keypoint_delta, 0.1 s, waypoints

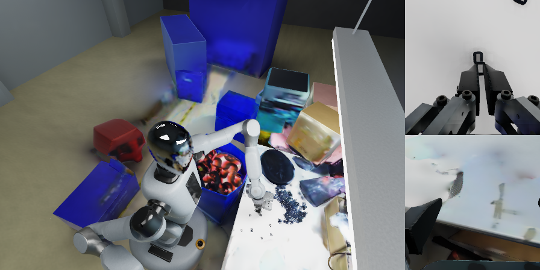R 20 1168 71, 82 57 -11, -14 1 -99, 98. L 379 1317 543, 25 97 -8, -29 0 -96, 9. Camera 1347, 0 72 69, 100 0 0

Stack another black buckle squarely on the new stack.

L510507497500501506496501497
